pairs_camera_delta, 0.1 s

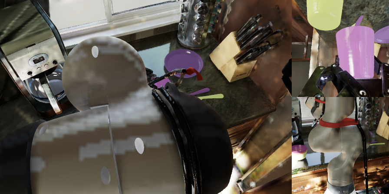R 65 -33 824, 78 17 60, -28 -76 58, 66. Camera 1007, 0 -60 -80

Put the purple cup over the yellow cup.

position x=-5 y=+30 z=-32 rotation rx=+0.7 ry=+1.1 rz=+1.0 grip=-40
